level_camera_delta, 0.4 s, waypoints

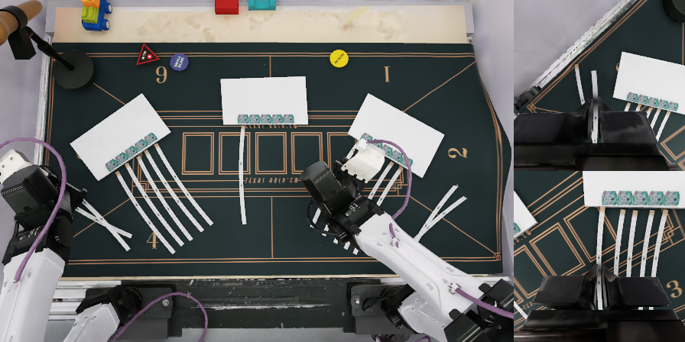R 203 786 79, 32 75 58, 86 3 -52, 8. L -426 747 48, -49 76 43, 66 -1 75, 9. Camera 813, 1 99 12, 100 -1 0

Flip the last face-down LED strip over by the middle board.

R509506494498500496493 L500500500500500500493
